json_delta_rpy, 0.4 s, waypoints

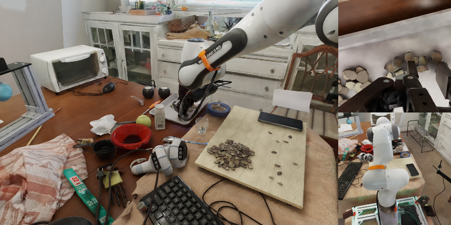R 749 -171 22, 16 -6 -99, 26 97 -2, 27. Camera 382 535 501, 46 -73 -51, -85 -53 0

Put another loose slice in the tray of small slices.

{"arm": {"position": {"x": 6.9, "y": 4.7, "z": 8.5}, "rotation": {"roll": 0.7, "pitch": -1.1, "yaw": -0.5}}}
